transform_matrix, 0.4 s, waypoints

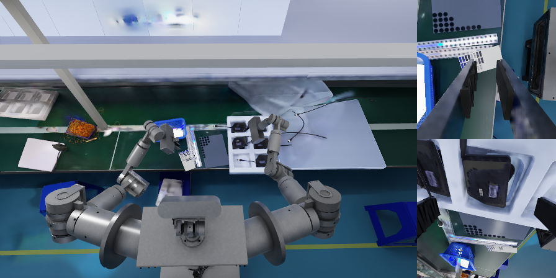R 656 -342 155, 11 35 -93, -98 -12 -16, 96. L 523 133 266, 3 -42 -91, -100 -9 0, 18. Camera -142 -40 1563, 49 -2 -87, -1 -100 1
right matrix: 0.163 -0.981 0.108 0.656 -0.931 -0.117 0.346 -0.342 -0.327 -0.157 -0.932 0.155; gripper: 0.096
left matrix: 0.085 -0.996 0.034 0.523 -0.903 -0.091 -0.420 0.133 0.421 0.005 -0.907 0.266; gripper: 0.018

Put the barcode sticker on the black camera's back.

done
